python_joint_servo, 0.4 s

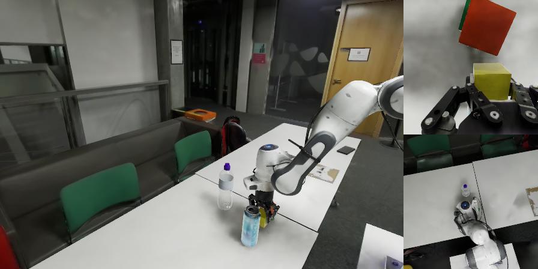R joints -6 21 11 -132 -8 152 -77, 514 48 69, -3 -2 -100, -100 2 3, 50. Camera 217 803 748, 61 -71 -35, -75 -66 1
arm.servo_j([-0.102, 0.365, 0.188, -2.310, -0.140, 2.647, -1.344])
arm.gripper.move(0.050)

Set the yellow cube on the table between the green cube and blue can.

arm.servo_j([-0.111, 0.438, 0.188, -2.284, -0.165, 2.714, -1.383])
arm.gripper.move(0.010)
